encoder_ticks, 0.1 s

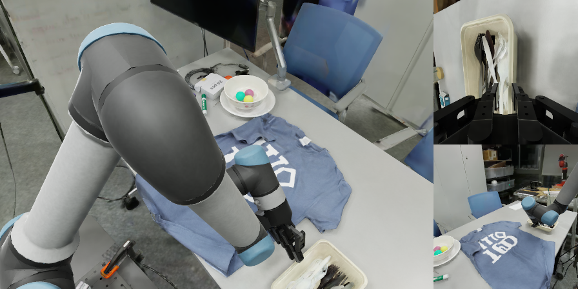R joints -201 -52 122 -170 -131 164, 485 -219 78, -11 -66 -74, 11 73 -67, 19. Camera 104 -292 874, 49 44 -75, 67 -74 0
-243,1452,3431,114,559,3909,19

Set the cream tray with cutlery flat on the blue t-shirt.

-241,1483,3421,94,559,3911,27
